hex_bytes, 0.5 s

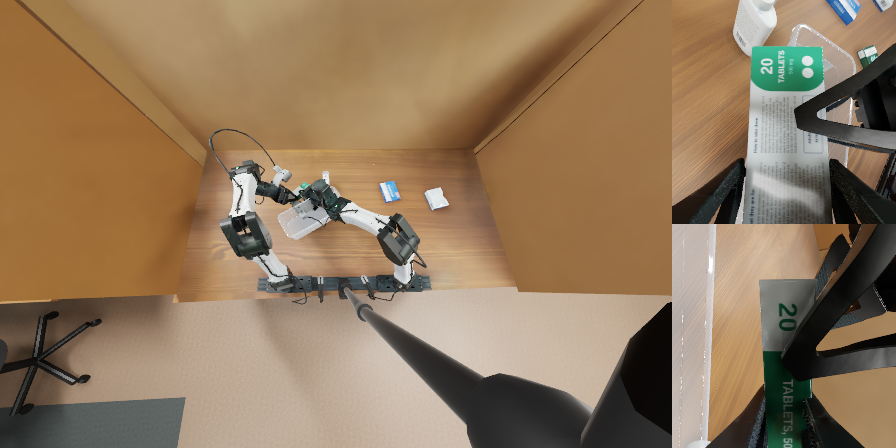R -147 750 398, -73 48 49, -32 -87 38, 19. L -190 749 383, 68 72 14, 63 -47 -61, 55. Camera 922, 0 95 32, 100 0 0

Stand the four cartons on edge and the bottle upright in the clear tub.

7FD7F77FE800800800DA77E08047D98157F080441A
